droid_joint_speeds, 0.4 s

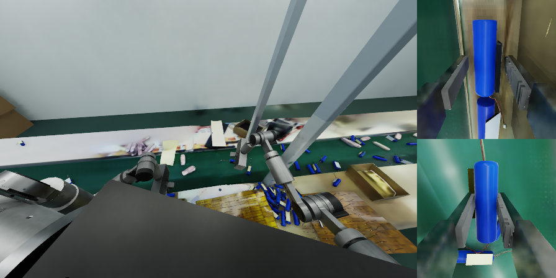R joints 152 -106 -113 -41 14 87 -64, 603 -42 61, 25 14 -96, 97 1 25, 20. L joints -91 -72 139 -134 -22 120 8, 305 293 31, -11 -6 -99, -93 -35 12, 34. Torso joints 621. Base. Head 14 46. Camera 142 16 716, 67 18 -72, 25 -97 0

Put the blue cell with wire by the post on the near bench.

[-0.03, 0.00, 0.02, -0.07, -0.05, 0.06, 0.06, 1.00, -0.02, -0.01, 0.00, -0.01, -0.01, 0.07, -0.03, 0.63, 0.000, 0.000, 0.000, 0.002, 0.00, 0.00]
